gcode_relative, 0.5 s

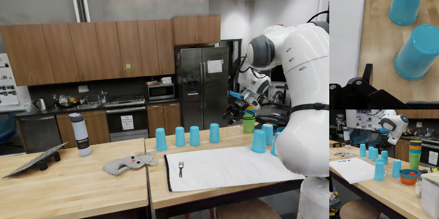R 612 -158 142, 17 66 -73, 98 -21 4, 88. Camera -204 439 494, 94 -24 -25, -27 -96 -9

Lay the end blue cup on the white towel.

G91 G1 X11.6 Y-2.3 Z-5.9 A1.4 B0.8 C-4.2 S88.0
